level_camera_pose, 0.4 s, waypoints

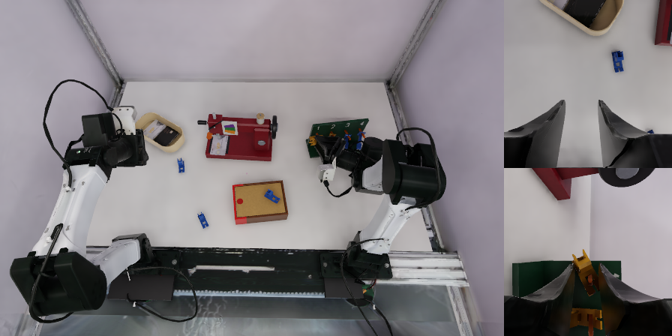R 210 781 521, -85 15 50, -3 -97 25, 24. L -345 698 427, 1 74 67, 100 0 -2, 35. Camera 874, -1 88 48, 100 1 0
R552695380415515550497403525024 L414675357501574567600500498035

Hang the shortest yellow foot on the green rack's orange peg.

R558693374418515555499403525023 L414675357501574567600500498036
